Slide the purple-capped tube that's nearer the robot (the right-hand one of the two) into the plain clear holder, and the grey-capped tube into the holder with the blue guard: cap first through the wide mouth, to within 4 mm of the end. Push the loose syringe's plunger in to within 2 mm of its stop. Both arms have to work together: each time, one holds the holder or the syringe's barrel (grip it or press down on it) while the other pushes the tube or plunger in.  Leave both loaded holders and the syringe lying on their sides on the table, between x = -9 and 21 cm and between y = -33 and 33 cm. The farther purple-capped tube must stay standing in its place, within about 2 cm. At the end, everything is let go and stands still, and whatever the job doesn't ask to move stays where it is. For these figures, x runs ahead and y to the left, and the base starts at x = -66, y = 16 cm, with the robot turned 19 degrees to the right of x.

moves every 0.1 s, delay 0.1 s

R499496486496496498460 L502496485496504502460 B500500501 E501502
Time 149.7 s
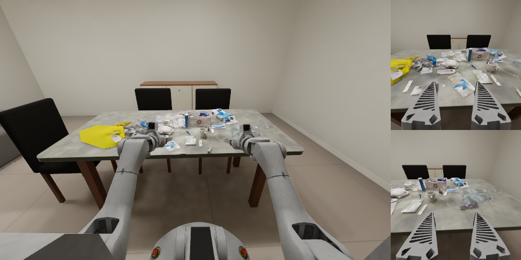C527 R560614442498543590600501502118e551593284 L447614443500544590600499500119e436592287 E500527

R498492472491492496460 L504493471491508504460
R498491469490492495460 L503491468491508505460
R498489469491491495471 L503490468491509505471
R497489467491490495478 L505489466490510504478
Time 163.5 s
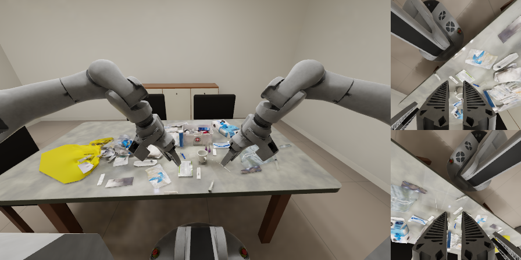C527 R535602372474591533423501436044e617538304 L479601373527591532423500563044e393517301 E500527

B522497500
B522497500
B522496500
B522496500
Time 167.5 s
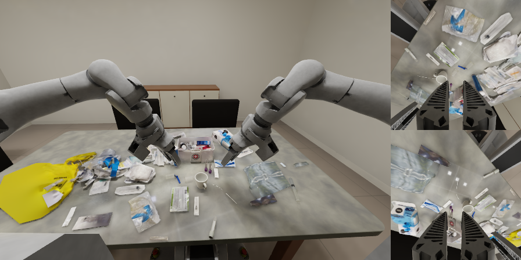C528 R532602372474591533423501436044e614538304 L477600373527591532423500563044e391517301 E500527

B522496500
B522496500
B522497500
B522497500
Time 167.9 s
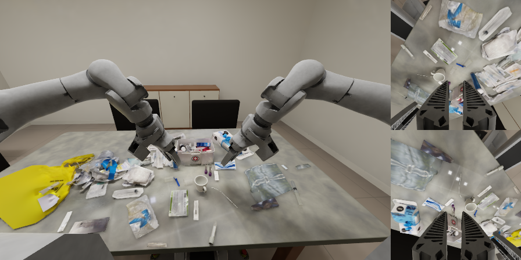C528 R534602373474591533423501436044e615538304 L479600374527591532423500564044e392517303 E500527

B517497500
B512497500
B507497500
hold
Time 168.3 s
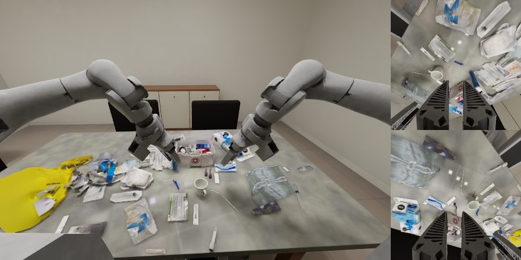C527 R535602376474591533424501435044e617538308 L480601376527591533422500563044e393517305 E500527

hold
hold
hold
R493511507504500504489 L504509500499506502505
R486522515509500508489 L508519501498512504505
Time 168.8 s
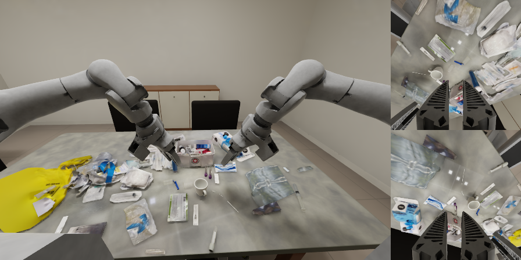C527 R534602378472589536424502435040e618541306 L480601377527591532424499565045e395517306 E500527

R487528508507500508494 L509521499497512504500
R486531506507500508500 L510525497496513504500e515492516
R484530512509500509500 L511528500496516504500e518483517
R488523505505500507500e508513478 L510511504498511502500
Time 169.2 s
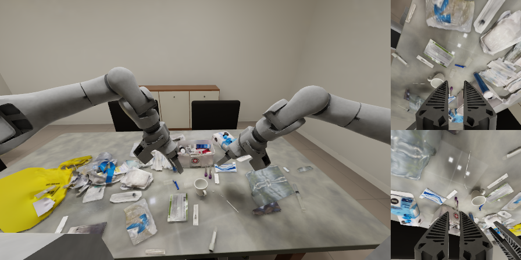C527 R528612384462579548424503435032e621549298 L483613376526594523438498578048e400518312 E500527

R493515501503500505500 L511511504498511502500
R495509505504501503500 L509519502497513503500e517491514
R495509503503501503500 L509518497497512503500e516485512
R497506500 L510507505499509501500
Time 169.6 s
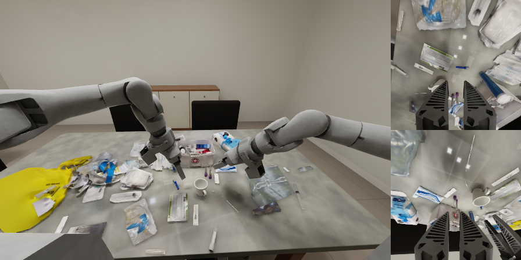C527 R526616386459575551423502436032e623552292 L486620376525596516450499586048e405515317 E500527

R499503499 L508506506500508501500
L507508503499507500500
L506507502499506500500e512485506
L504505503499504500500e512483505
